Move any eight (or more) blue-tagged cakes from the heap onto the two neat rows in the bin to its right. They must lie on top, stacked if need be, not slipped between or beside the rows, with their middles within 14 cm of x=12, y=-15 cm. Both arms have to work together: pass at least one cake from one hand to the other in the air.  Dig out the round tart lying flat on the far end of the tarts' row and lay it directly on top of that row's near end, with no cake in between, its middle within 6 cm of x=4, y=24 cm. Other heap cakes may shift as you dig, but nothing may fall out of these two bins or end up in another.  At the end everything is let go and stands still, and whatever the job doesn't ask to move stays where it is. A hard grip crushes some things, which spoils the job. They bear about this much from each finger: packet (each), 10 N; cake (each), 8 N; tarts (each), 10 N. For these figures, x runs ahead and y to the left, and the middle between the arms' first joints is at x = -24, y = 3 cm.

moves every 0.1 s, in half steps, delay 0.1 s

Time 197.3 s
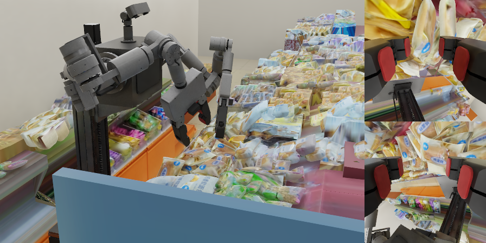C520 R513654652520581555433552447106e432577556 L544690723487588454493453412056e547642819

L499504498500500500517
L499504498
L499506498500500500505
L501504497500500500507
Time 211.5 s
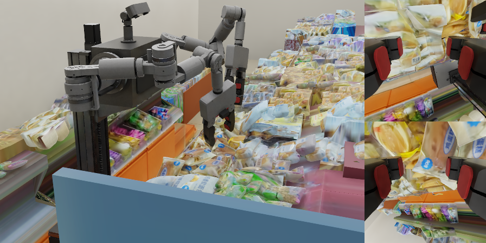C520 R545688725510588547425537446106e484594625 L567667783491597476442475422106e548605851

R501500504e502512510
R503500503e502514510
R504500505
R503500503
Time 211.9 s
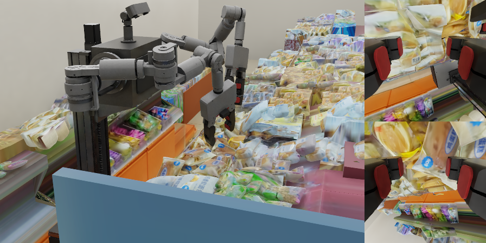C520 R546688726510588547425537446106e484596626 L567667783491597476442475422106e548605851

R503500503
R504500505
R501500504
hold
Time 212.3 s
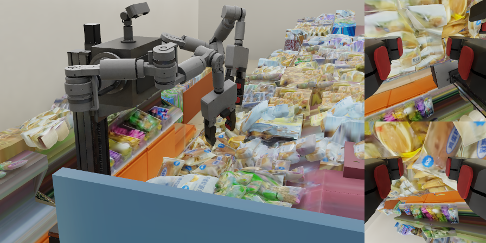C520 R546688726510588547425537446106e484596627 L567667783491597476442475422106e548605851

hold
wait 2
R497502499498508501500
R494502496496516501500
R494502489496526500500
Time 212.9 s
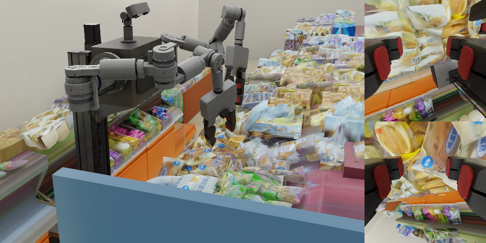C520 R546688726511588545422536449106e484595626 L567667783491597476442475422106e548605851

R490506489496532500500
R493506486496534500500
R491506488494534500500
R493506494496528500500
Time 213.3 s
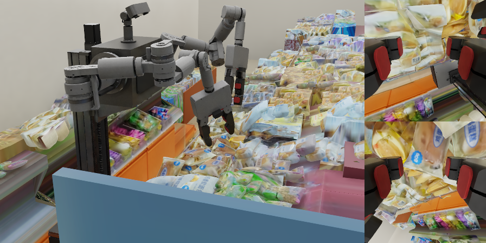C520 R544689723522590537411534470106e484592622 L567667783491597476442475422106e548605851

R494510496496524500500
R501518502497512499500e503516514
R505526507e504532511
R505518502
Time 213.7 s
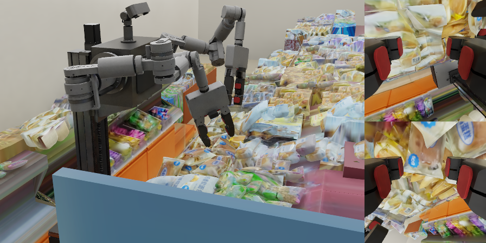C520 R544692724527590533409535479105e484591624 L567667783491597476442475422106e548605851

R502506499
hold
hold
hold
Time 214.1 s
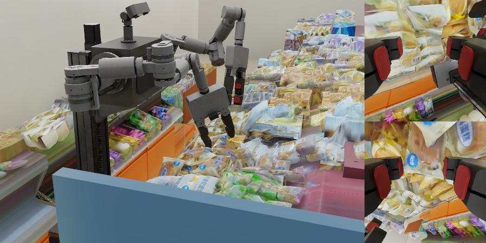C520 R544693725527590534409535479104e484593625 L567667783491597476442475422106e548605851

R500502496501502508500
R502502495503502514500
R502506495506504517492
R506508493507506519492
R504512494507504519500
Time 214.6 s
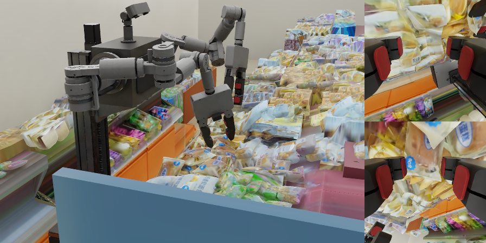C520 R546694723519592536405526482093e484595627 L567667783491597476442475422106e548605851

R502514495506504515495
R502508495503502508477
R499502498501500502487
R499500498500500500506
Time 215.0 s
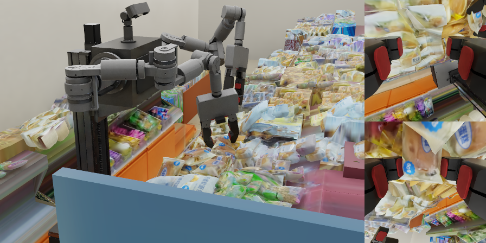C520 R546696722511592538403518485076e484597630 L567667783491597476442475422106e548605851

R500500500
hold
R500500500500500500511
hold
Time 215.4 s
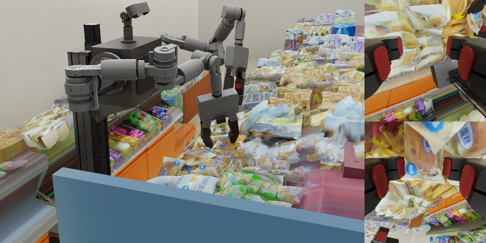C520 R546696722512592538403519485076e484597630 L567667783491597476442475422106e548605851

R500500500500500500509
hold
R500500500500500500509
hold
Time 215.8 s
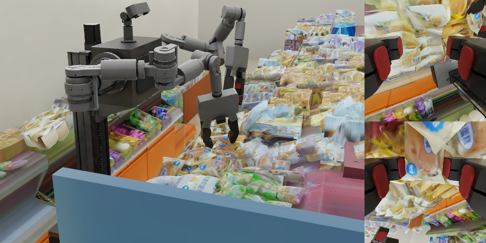C520 R546696722512592538403519485075e484597630 L567667783491597476442475422106e548605851

R500500500500500500508
hold
R500500500500500500509
hold
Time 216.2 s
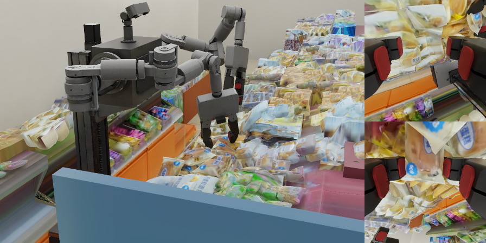C520 R546696722512592538403519485076e484597630 L567667783491597476442475422106e548605851

R500500500500500500508
hold
R500500500500500500507
R500500500500500500505
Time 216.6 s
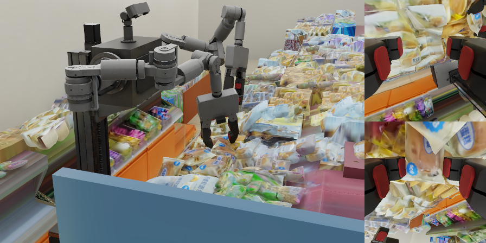C520 R546696722512592538403519485076e484597630 L567667783491597476442475422106e548605851

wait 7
R495492508
R490486519
R488482524
R486480526
R484476525
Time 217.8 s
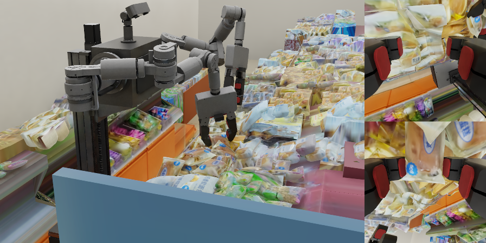C520 R544693726511592538403518485076e484596632 L567667783491597476442475422106e548605851

R481472524
R478462521
R477456519
R478440510
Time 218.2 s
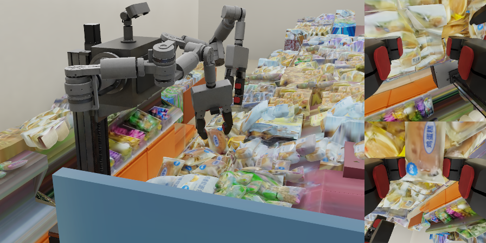C520 R540686731511591539403518485076e484594634 L567667783491597476442475422106e548605851

R481426501
R487438499
R491454499
R496476500
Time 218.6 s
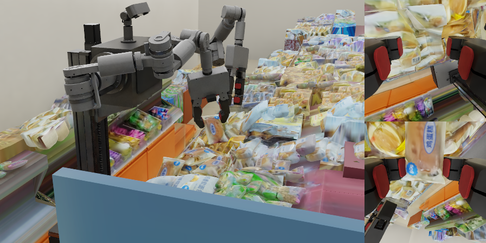C520 R535672732511592538403518484076e483587635 L567667783491597476442475422106e548605851

R497496499
hold
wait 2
R496488484497500499500
R492478467496500500500
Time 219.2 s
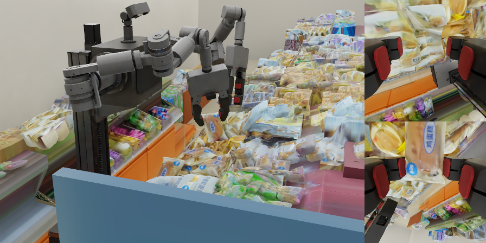C520 R535671730511592538403518485076e482584633 L567667783491597476442475422106e548605851

R485474431489500498500
R479474403483498495500
R474478384479498495500
R472480374474500493500
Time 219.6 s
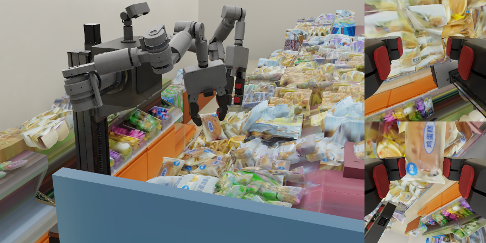C520 R531665712513595527404519482076e481579624 L567667783491597476442475422106e548605851

R471488370475500495500
R470494368479500495500
R472498367478500493500
R470502368476498494500
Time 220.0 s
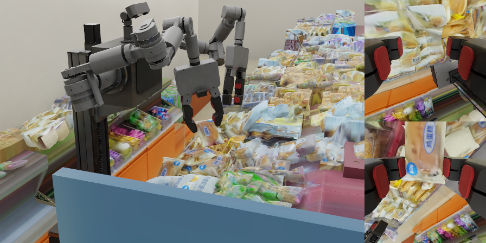C520 R524664683518598510405520478076e478573611 L567667783491597476442475422106e548605851

R474506379478500493500
R476512389479500495500
R485530431487500499500
R493542469
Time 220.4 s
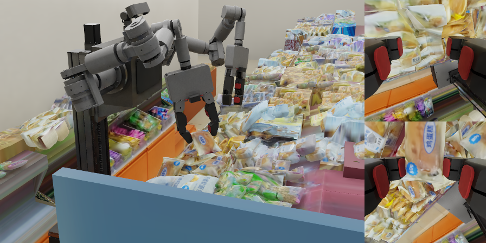C520 R519666663521598497405519474076e474570602 L567667783491597476442475422106e548605851

R498538488
R499530496
R500514500
hold
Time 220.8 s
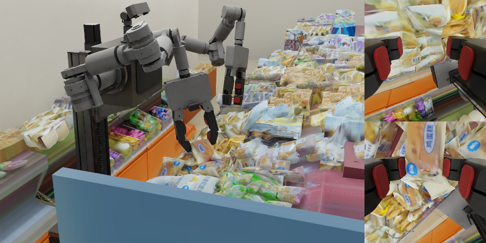C520 R519673660521598495405519474076e474573599 L567667783491597476442475422106e548605851

R500500500500500500525
R500500500500500500525
hold
hold
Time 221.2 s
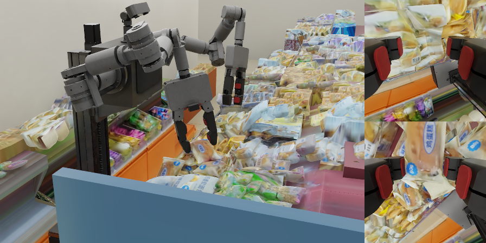C520 R519673660521598495405519474097e474573599 L567667783491597476442475422106e548605851

hold
hold
R498480501
R496460500
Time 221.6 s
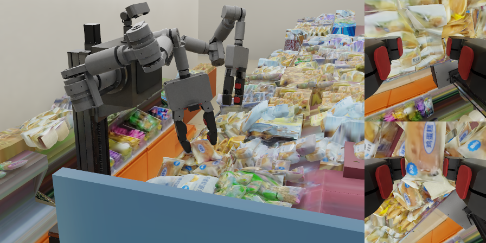C520 R518673660521598496405519474093e473572598 L567667783491597476442475422106e548605851

R485436488504496499514
R478416476506494498513
R459446430519486499500
R438482391532476499500
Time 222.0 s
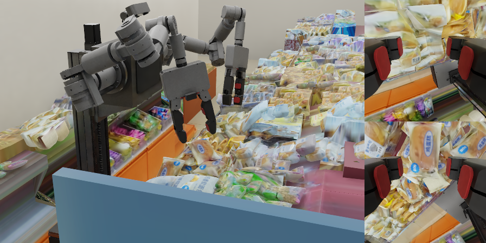C520 R513658655522597505408523469106e462571586 L567667783491597476442475422106e548605851

R433496371534478500500
R432498374534478500500
R439498386532478499500e321568398
R441498394530480500500e345554438
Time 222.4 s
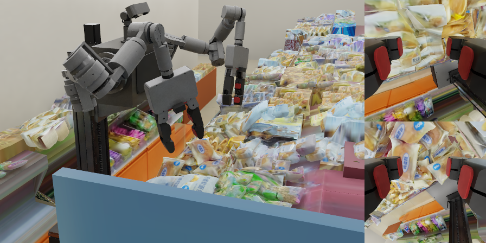C520 R498658628518593531415531458106e433584555 L567667783491597476442475422106e548605851

R458498426523486500500
R471500451515492499500
R485500478506496500500
R495500493
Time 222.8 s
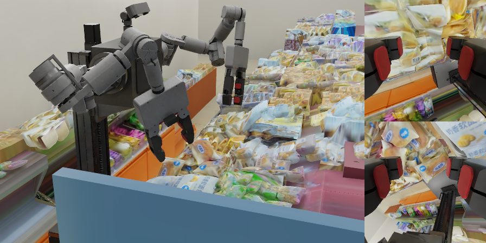C520 R492657616516588544418537457106e416590548 L567667783491597476442475422106e548605851

hold
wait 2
L502504482503498497500
L501510463506496493500
L504518430510494486500
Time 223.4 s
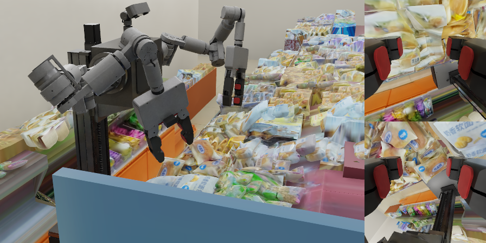C520 R492657616516588544418537457106e415590548 L566668780493597478443478421106e551605845

L506524406515492482500
L504528385518492479500e542510354
L505534375519492476500e532514322
L504532368518494474500
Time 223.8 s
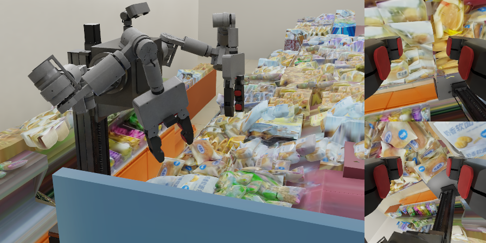C520 R492657616516588544418537457106e415590548 L567674760507599489446495416106e556606824

L505532370520492473500
L508536384517492477500e467520325
L509540398516492479500e451536345
L509540437508496488500
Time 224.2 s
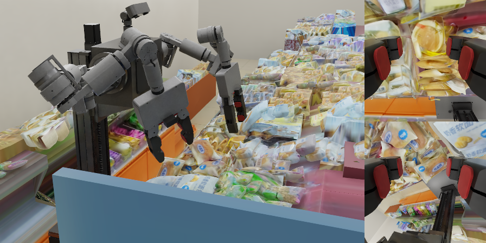C520 R492657616516588544418537457106e415590548 L569682732526596506454518413106e554609788

L508540476
L508524497e493532492
L502506499e492522490
hold
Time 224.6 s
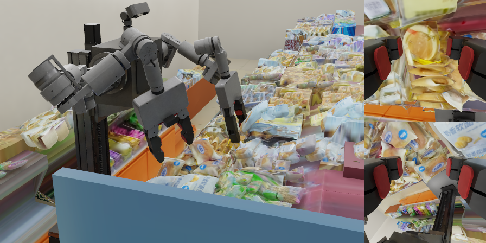C520 R492657616516588544418537457106e415590548 L570688729528596507454520413106e550614780

hold
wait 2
L504512500
L506524500
L508528499e487544494
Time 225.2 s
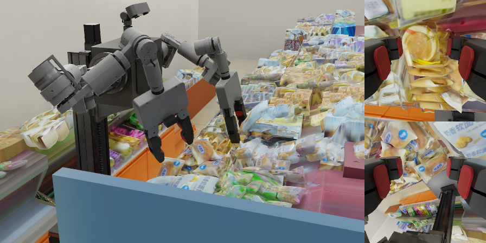C520 R492657616516588544418537457106e415590548 L570689728528596506453519414106e550617780

L507530502e484552491
L505518502
L500506500
hold
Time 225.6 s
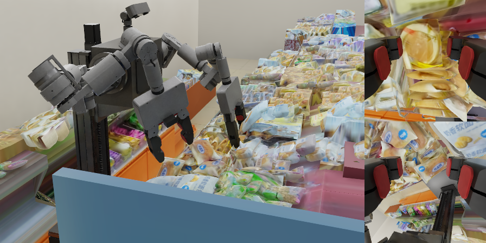C520 R492657616516588544418537457106e415590548 L571694730527596507454520414106e548623780

hold
L500502500
L500504500
L500504500
L500506500e491518493
L500506500e491520493
L498506501
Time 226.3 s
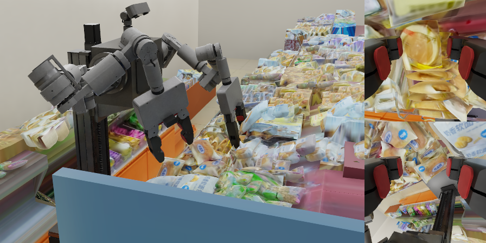C520 R492657616516588544418537457106e415590548 L572695729528596507454520413106e547624779

L500504500
L500504500
L500504500
L500504500
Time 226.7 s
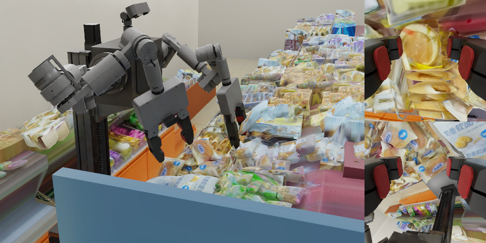C520 R492657616516588544418537457106e415590548 L572695729528596507454519413106e547626779

L500506500
L498506501
L500500500
L500500500
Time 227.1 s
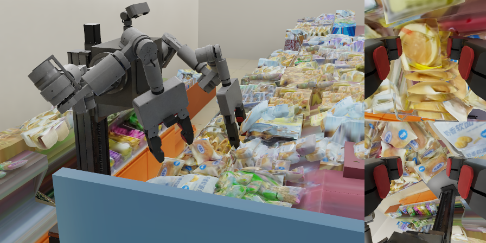C520 R492657616516588544418537457106e415590548 L572696729528596506454519413106e547626779

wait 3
L496500495
L492502490
L492504490
L492502490
L495500493
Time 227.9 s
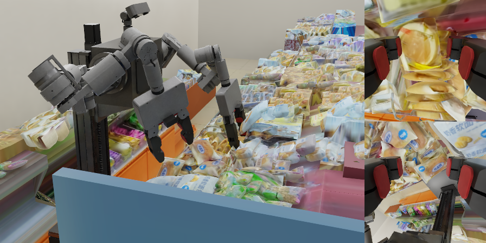C520 R492657616516588544418537457106e415590548 L571696728528596507454519413106e546626778

L495500493
L495500493
L495500493
L495500493
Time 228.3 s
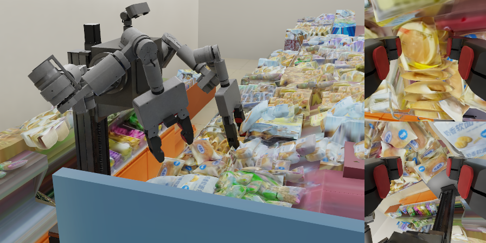C520 R492657616516588544418537457106e415590548 L570696726528596507454519413106e545626776

L495502493e491506488
L495502493e492506490
L495500493
L496500495
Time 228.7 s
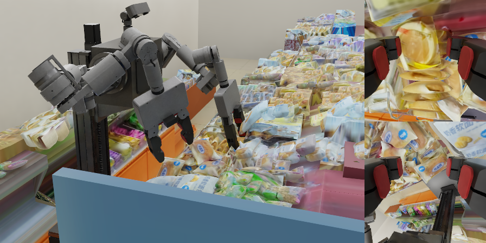C520 R492657616516588544418537457106e415590548 L569696725528596507454520414106e544626775

L496500495
L496500495
L496502495
L496502495
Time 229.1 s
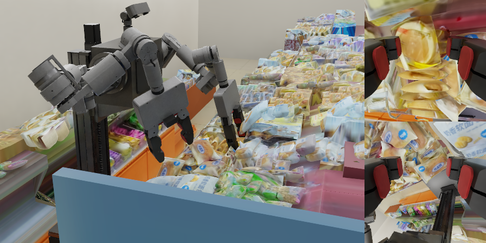C520 R492657616516588544418537457106e415590548 L568696724528596507454520413106e544626774

L497500497499498498500
L497500497
L497500497
L496500495
